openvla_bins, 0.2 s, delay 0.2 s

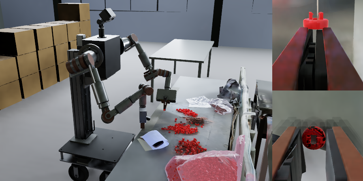R 44 244 1801, 0 94 35, 1 35 -94, 12. L 209 131 1914, -17 90 -40, -97 -8 22, 1. Base. Head 0 50. Camera 866, 0 -94 -34

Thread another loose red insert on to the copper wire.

138 108 124 137 111 109 0 128 128 128 128 128 128 0 128 128 128 128 128
